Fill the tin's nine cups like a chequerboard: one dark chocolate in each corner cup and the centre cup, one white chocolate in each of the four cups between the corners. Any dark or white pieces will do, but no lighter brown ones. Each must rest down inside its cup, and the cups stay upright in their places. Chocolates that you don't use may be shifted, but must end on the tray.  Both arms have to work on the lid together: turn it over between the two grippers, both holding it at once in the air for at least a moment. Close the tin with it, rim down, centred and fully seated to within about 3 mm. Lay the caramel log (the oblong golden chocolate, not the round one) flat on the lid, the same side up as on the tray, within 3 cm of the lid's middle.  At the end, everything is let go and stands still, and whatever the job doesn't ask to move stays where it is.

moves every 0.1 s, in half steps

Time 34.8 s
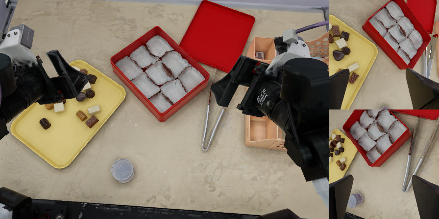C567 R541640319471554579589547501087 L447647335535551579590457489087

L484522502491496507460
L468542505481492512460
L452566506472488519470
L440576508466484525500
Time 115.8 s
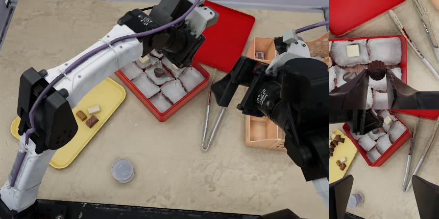C567 R541640319471554579589547501086 L519672362552579533560493421027

L534530501492494505490
L536534497492496505490
L527536489491496507490
L517536490491496507490
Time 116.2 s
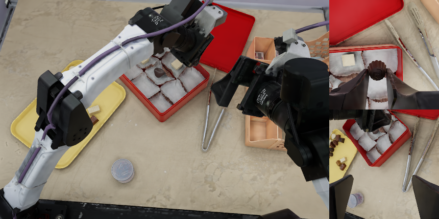C567 R541640319471554579589547501086 L525674363552579532560492421027

L509536491491496507490
L501538492493496509490
L503538494493496509490
L505538493493496507490
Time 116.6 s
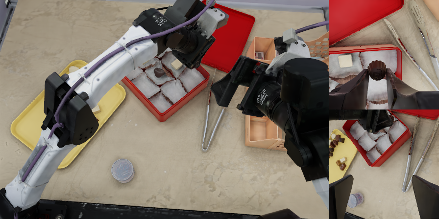C567 R541640319471554579589547501086 L525677363551581530561491421027

L506534495495496507490
L501532490495496507490
L501524492496496504490
L503518494
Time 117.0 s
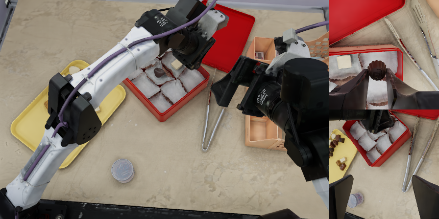C567 R541640319471554579589547501086 L525678363550582529561491421027

L503518494
L503518494
L501518494
L502518496
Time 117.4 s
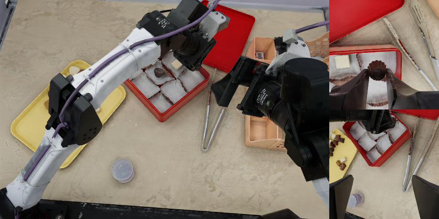C567 R541640319471554579589547501086 L526680362549582529562491422027

L500514498
L500502504
hold
hold
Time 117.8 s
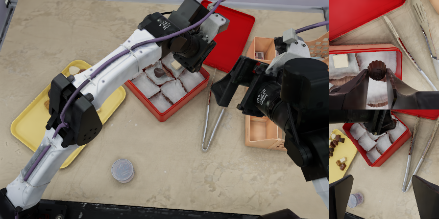C567 R541640319471554579589547501086 L526680362548583529563491423027

hold
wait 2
L498532498496500504490
L496556496493500509490
L496564496491500509490
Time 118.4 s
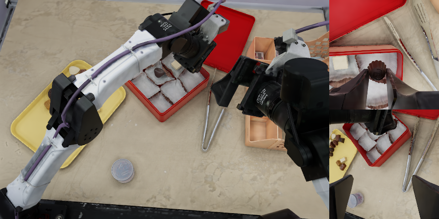C567 R541640319471554579589547501086 L526683362548583528563491423027

L493572495489500511490
L491558495491500509490
L493538495493500507490
L494524497496500504490
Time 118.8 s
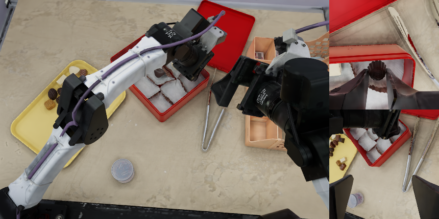C567 R541640319471554579589547501086 L525694361543587524563490423027

L494520499496500504490
L496514498
L496518498
L496518498496500504490
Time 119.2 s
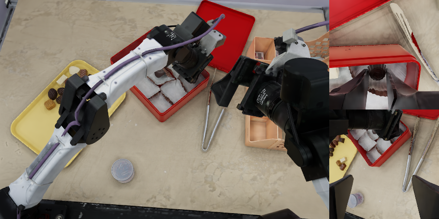C567 R541640319471554579589547501086 L525697360542588523563490423027

L496512498
L494516499
L494510497496500502490
L496506498
